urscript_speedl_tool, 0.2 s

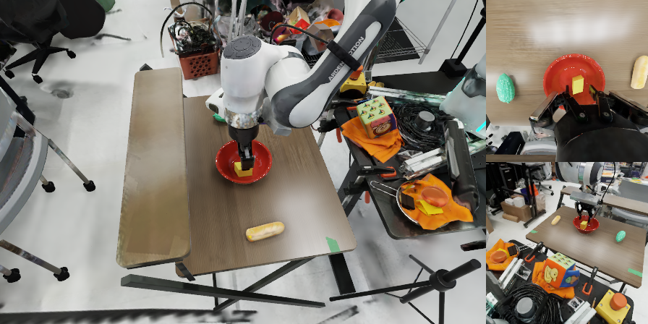R 2 643 488, 1 100 1, 15 1 -99, 53. Camera 711, 0 80 60, 100 0 0

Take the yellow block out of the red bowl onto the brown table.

speedl(in_tool([0.000, -0.001, 0.090, 0.00, 0.00, 0.00]), a=5)
rq_move(103)
